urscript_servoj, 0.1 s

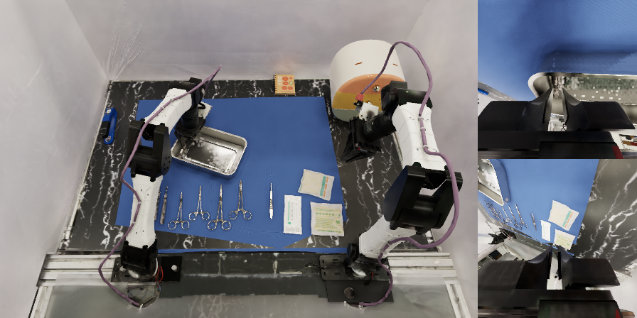R joints -11 94 86 -77 -27 -8, 283 -287 171, 15 42 -89, 1 -91 -42, 13. L joints -14 139 120 -71 -7 10, 431 221 23, 4 11 -99, -41 -90 -12, 18. Camera -174 15 944, 50 2 -86, 0 -100 -2
servoj([-0.1865, 1.6459, 1.5051, -1.3523, -0.4670, -0.1397]) # right
rq_move(220) # right
servoj([-0.2494, 2.4211, 2.0949, -1.2416, -0.1173, 0.1742]) # left
rq_move(205) # left

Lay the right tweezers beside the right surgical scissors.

rq_move(223) # right
servoj([-0.2472, 2.4287, 2.0843, -1.2325, -0.1172, 0.1689]) # left
